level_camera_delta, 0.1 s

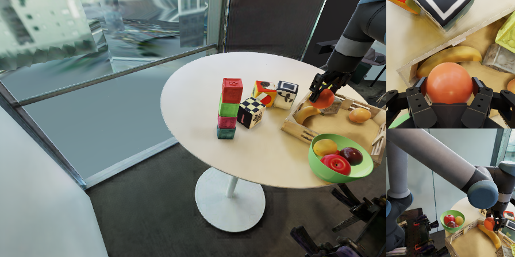R 441 382 524, -1 100 0, 94 1 33, 66. Camera 507, 0 72 70, 100 0 0

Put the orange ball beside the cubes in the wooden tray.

R605508455501500500460
